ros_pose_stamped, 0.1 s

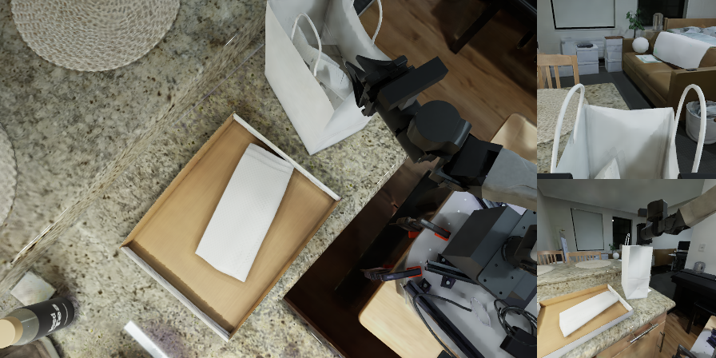R 490 -7 350, 93 -35 -10, -35 -94 2, 18. Camera 422 309 1066, 8 -11 -99, -78 -63 0
pose: {position: {x: 0.4903, y: -0.0072, z: 0.3501}, orientation: {x: 0.731, y: -0.125, z: 0.659, w: 0.123}}
gripper: {position: 0.0181}

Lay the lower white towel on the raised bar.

pose: {position: {x: 0.4917, y: -0.0072, z: 0.3536}, orientation: {x: 0.730, y: -0.127, z: 0.661, w: 0.121}}
gripper: {position: 0.0245}
